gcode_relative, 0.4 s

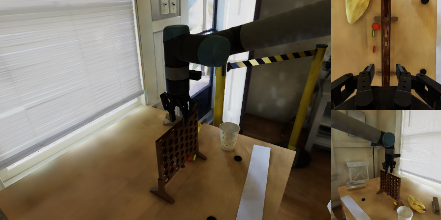R 668 -75 262, 0 0 -100, -99 14 0, 40. Camera 402 486 633, 43 -77 -47, -88 -46 -6

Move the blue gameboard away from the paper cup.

G91 G1 X0.1 Y-0.1 Z-13.6 A0.0 B0.0 C0.0 S40.3
